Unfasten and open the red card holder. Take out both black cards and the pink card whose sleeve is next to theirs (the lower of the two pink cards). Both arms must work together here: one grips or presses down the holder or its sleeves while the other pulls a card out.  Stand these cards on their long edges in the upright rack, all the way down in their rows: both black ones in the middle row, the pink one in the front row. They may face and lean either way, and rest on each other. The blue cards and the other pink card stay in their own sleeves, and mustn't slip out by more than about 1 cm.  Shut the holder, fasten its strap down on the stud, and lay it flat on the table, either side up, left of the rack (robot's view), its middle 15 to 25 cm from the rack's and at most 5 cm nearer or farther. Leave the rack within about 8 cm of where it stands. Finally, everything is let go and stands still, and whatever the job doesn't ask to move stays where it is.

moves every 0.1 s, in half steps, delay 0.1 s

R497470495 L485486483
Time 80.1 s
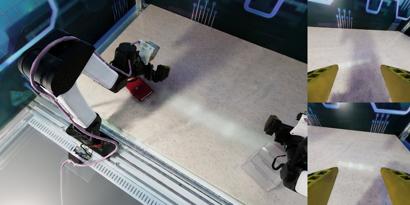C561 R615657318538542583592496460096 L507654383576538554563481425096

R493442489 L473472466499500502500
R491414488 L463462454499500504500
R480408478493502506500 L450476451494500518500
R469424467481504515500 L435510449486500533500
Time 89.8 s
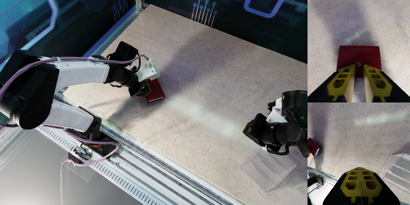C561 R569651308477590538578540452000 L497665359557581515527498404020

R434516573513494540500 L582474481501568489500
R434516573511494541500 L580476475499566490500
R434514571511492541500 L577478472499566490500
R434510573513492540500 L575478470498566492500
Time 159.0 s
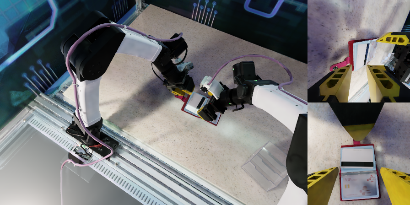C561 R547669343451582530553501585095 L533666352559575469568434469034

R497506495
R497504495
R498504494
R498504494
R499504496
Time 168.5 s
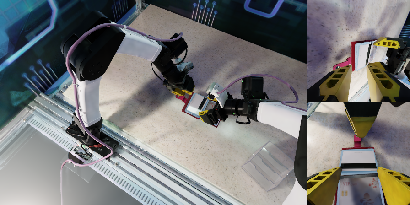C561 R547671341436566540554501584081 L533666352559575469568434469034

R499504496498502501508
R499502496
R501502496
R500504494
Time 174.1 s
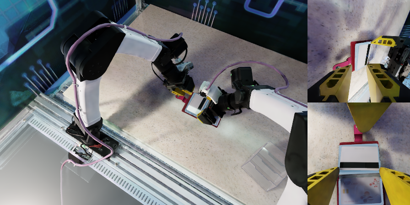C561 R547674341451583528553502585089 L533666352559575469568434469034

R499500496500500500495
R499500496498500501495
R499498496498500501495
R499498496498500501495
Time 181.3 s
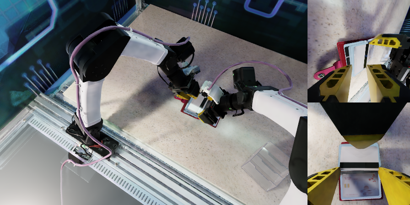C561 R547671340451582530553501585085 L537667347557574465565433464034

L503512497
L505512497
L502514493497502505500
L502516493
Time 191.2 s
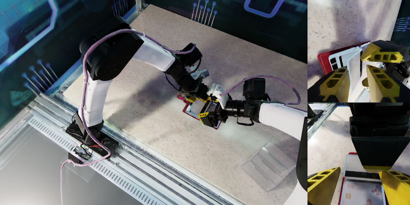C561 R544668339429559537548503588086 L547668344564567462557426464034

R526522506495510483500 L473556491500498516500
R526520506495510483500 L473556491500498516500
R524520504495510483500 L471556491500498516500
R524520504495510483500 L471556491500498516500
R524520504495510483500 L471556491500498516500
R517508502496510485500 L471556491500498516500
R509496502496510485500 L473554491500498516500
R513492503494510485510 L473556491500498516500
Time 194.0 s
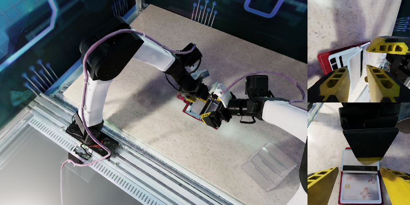C561 R549668338437568538553502584095 L547668344564567462557426464034

R495494503 L471556491500498516500
R496496501 L471556491500498516500
R496496501 L471556491500498516500
R496498499 L471556491500498516500
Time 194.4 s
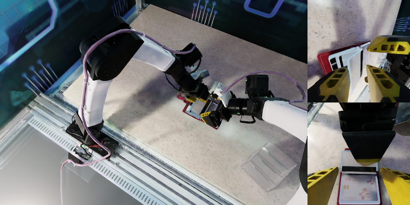C561 R548667339436567539553502585095 L547668344564567462557426464034

L471556491500498516500
L471556491500498516500
L471556491500498516500
L471556491500498516500
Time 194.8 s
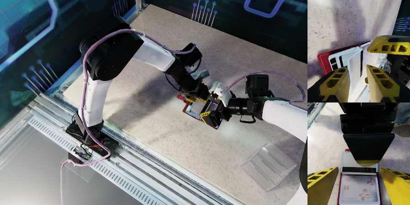C561 R548667339436566539553502585095 L547668344564567462557426464034

R507506496 L471556491500498516500
R513512493 L471556491500498516500
R514516490 L471556491500498516500
R515520488 L471556491500498516500
R513524486 L471556491500498516500
R508528483 L471556491500498516500
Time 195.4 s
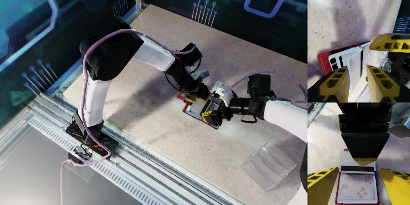C561 R550666340436565540553500585095 L547668344564567462557426464034

R504534483494500500500 L471556491500498516500
R502538483494500500500 L471556491500498516500
R500542484492500500500 L471556491500498516500
R500540484492500500500 L471556491500498516500
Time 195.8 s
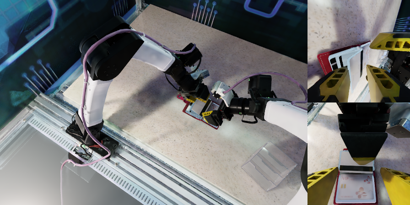C561 R550666340436565541553498585095 L547668344564567462557426464034

R501540481490500501500 L471556491500498516500
R501542479488500501500 L471556491500498516500
R500542477487500499500 L471556491500498516500
R500542477487500499500 L471556491500498516500
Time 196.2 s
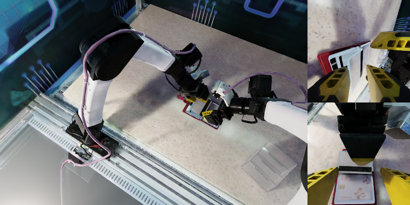C561 R550666341436564542552497585095 L547668344564567462557426464034

R500542477487500499500 L471556491500498516500
R501540481488500501500 L471556491500498516500
R500534485490502501500 L471556491500498516500
R502522491494502500500 L471556491500498516500
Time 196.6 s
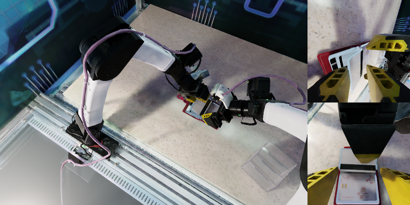C561 R550670338436566539552501585095 L547668344564567462557426464034

R501508498 L471556491500498516500
R503500503 L471556491500498516500
R503498503 L471556491500498516500
L471556491500498516500
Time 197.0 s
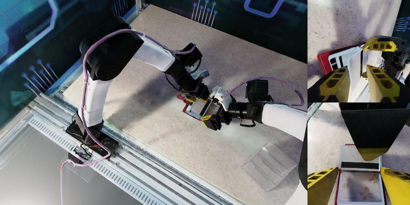C561 R550671338435566538552501585095 L547668344564567462557426464034

L471556491500498516500
L471556491500498516500
L471556491500498516500
R503502503 L471556491500498516500
R503502503500506500500 L471556491500498516500
R503502503500506500495 L471556491500498516500
R502504501499506498495 L471556491500498516500
R502502501499504498495 L471556491500498516500
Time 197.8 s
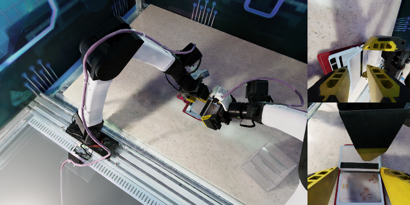C561 R550672338436566540554502584090 L547668344564567462557426464034

R502500501499502498495 L471556491500498516500
R500500500499502498495 L471556491500498516500
R500500500499500498495 L471556491500498516500
R500498500499500498495 L471556491500498516500
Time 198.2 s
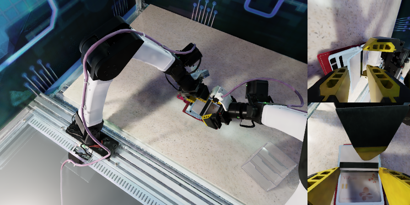C561 R550672338436566540554502584085 L547668344564567462557426464034

R500498500499500498495 L471556491500498516500
R500498500499500498495 L471556491500498516500
R500498500500500500495 L471556491500498516500
R502498501500500500508 L471556491500498516500
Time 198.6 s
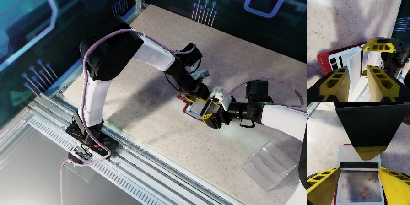C561 R550672338436566540554502584084 L547668344564567462557426464034

L471556491500498516500
L471556491500498516500
L471556491500498516500
L471556491500498516500
L471556491500498516500
L471556491500498516500
L471556491500498516500
R503498497497500495500 L471558491500498516500
R507498496496500491500 L471562491500498516500
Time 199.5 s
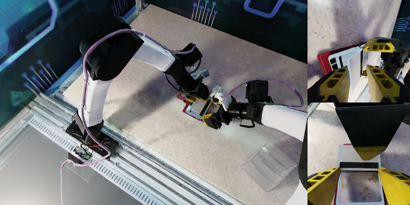C561 R550672338437566540554502584084 L547668344564567462557426464034

R513498493493500487500 L471562491500498516500
R518498489492502486500 L471562491501498518500
R522496488495502487500 L471562491501498518500
R525496483495502489500 L469562492501498518500
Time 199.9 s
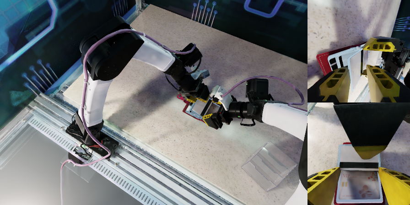C561 R551672338439569538554502584084 L547668344564566462556425464034

R528494480498502494500 L469562492501498518500
R535494476499502498500 L469562492501498518500
R540494471503500503500 L467562492501496520500
R544494470506502509500 L465562493501496520500
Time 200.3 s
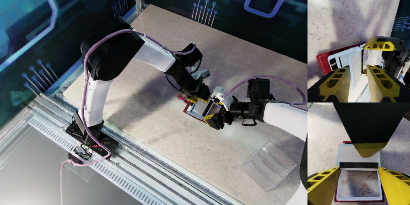C561 R554673336440570538554501584084 L548668344565565461554424464034

R540488471510500514500 L461562494500496523500
R536484472512500515500 L458562497500494523500
R536484472510500514500 L454560499498494525500
R536482470509502510500 L454558499498494525500
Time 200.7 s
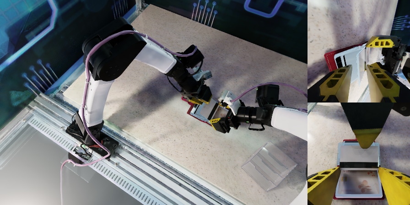C561 R558673334436566540554501584084 L550669343566565462553424462033

R534482473506502509500 L456556499498494525500
R532482473503502505500 L456552499498494523500
R531484475 L456550499498494523500
R532484473 L456550499498494523500
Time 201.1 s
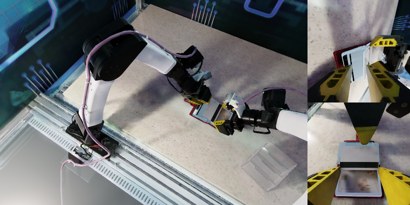C561 R561672332434563541553501585085 L550669343566565462553424462033

R536484472 L456550499498494525500
R536486472 L454550499496494526500
R534486473 L454550499496494526500
R527488478 L454552499496494526500
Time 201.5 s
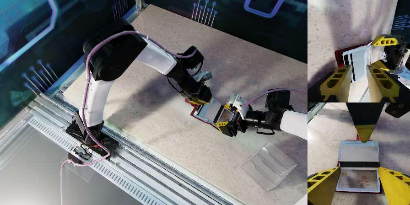C561 R563672331433562541553501585084 L550669342566565462552424461033

R524488479 L454552498496494526500
R518488483 L452552498496494526500
R518488483 L452552498496494526500
R518488483 L454552498496494526500
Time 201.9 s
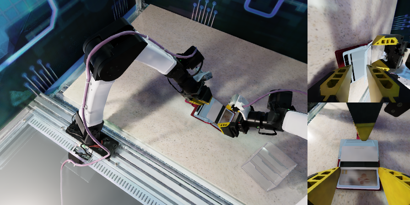C561 R564671330434562541553501585084 L550669342566564462552424461033

R519488485 L454552498496494526500
R515490486 L452552498497494528500
R513492488 L452552498497494528500
R513492488 L452552498497494528500
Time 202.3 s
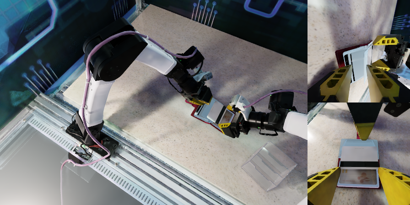C561 R565671329434563541553501585084 L550669342566564461552424461033

R510492491 L452552498497494528500
R505492495 L452552498497494528500
R499494498 L452552498497494528500
L452552498497492528500
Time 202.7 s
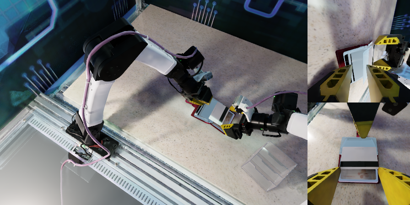C561 R566670328435563542554501584084 L550669342566564461551424461033

L452554498497492528500
L452552500497492528500
L451552500497492528500
L458540498497498528500
L464526497497502528500
L472512495499506527500
L476498496498508525500
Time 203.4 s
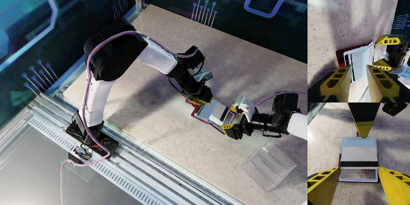C561 R566670328435563542555501584084 L550669342564566460553425461033

L483490496499510521500
R497498503 L489482497500512516500
R497498505 L491480496501510510500
R497498503 L495480495499508504500
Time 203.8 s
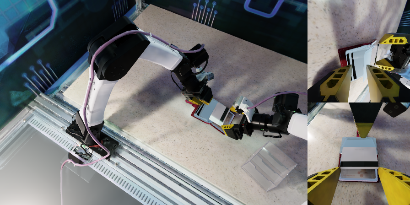C561 R566670328435563542555501584084 L549670342556572458559430459033

R497498503 L497480497500506500500
R497498503 L499478498
R497498503 L501478498
L501478498
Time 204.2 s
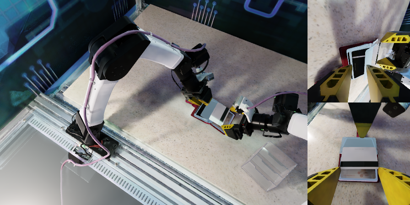C561 R566670328435563542555501584084 L548670342554573458559431458033

L504480499
L506478500498502494500
L509478502498502494500
L511480501500502492500
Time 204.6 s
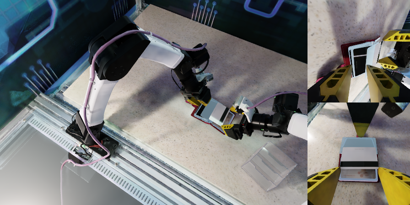C561 R566670328435563542555502583084 L547670341551574457561433458033

L513480503499502490500
L514482505501502489500
L513482503501502489500
L511482503500500492500
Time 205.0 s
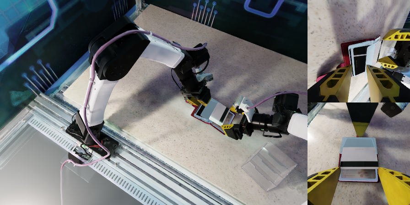C561 R566670328435563542555502583084 L547670341551574457561433458033

L511484503500500492500
L510486506502500493500
L509488504502500493500
L507490504
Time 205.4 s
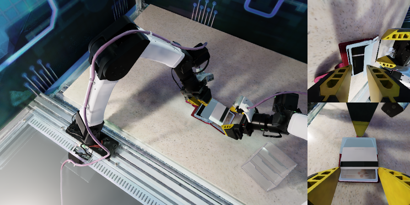C561 R566670328435563542555501583084 L548669341552573456560432458033

L505492505
L503492503
L502494501
L500494500
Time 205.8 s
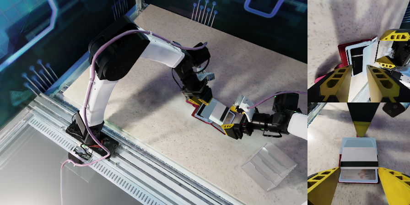C561 R566670328434563542555501584084 L548669341553572456559431457033

L500496500
hold
hold
hold
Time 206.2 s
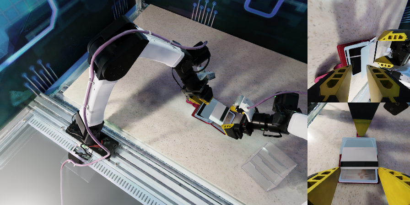C561 R566670328434563542555501584084 L549668341554572457558431457033

hold
L506504492
L512504484
L520504480
L525506475
L527510476
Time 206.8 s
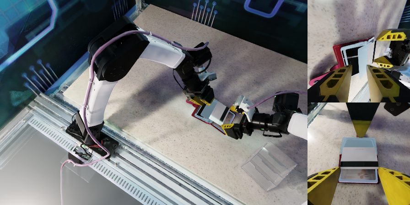C561 R566670328434563542555501584084 L551667339554571456557430456033

L527514483
L524520490
L519528495500496506500
L508538500501496510500
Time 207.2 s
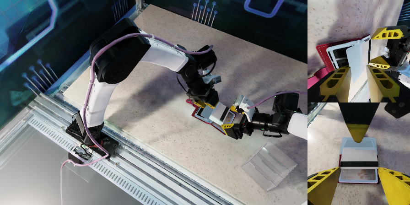C561 R566670328434563542555501584084 L553666336555571455556429457033

L500548500502496514500
L492560500501496518500
L485568500501494520500
L479576499500494525500
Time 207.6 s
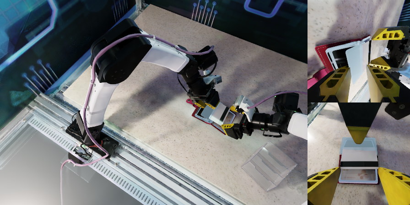C561 R566670328434563542555501584084 L554668336554572456557430456033

L475578498501494527500
L466588496502494531500
L460598496500494533500
R505502497500504500500 L461592494500494533500
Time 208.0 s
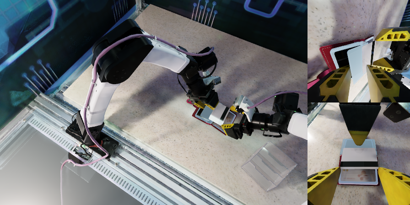C561 R566670328434563542555501584084 L553669337553573457558432456033

R509502494500508500500 L461586494500494531500
R512502489501508502500 L461584492497494530500
R513502486502506501500 L463582491497494530500
R517498485503506503500 L463582491497494530500
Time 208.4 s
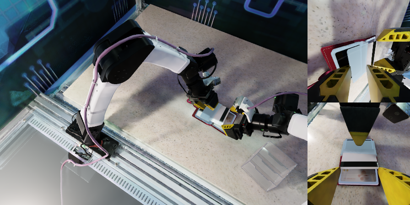C561 R567671327435562543556502583084 L553670337553573457558432456033

R515496488 L461582492497494530500
R515492488505502503500 L463580491499496529500
R515492486507500504500 L463580491499496529500
R516492483507500504500 L463580491499496529500
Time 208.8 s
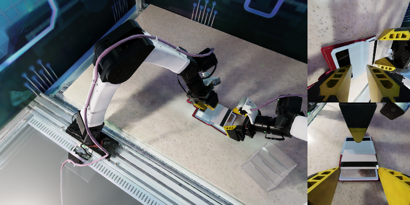C561 R569671327434561544558503582084 L553670337553573457559432456033

R514494482507500504500 L461580492499496529500
R511496479505498505500 L461580492499496529500
R510498475 L461580492499496529500
R510498475 L463580491499496529500
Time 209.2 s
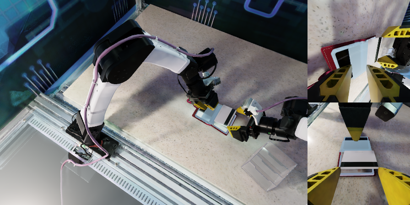C561 R572670326434558547558500581084 L553670337553573457559432456033

R509498473 L461580492499496529500
R506500474 L463580491499496529500
R500500477 L461580492499496529500
R497500480 L463580491499496529500
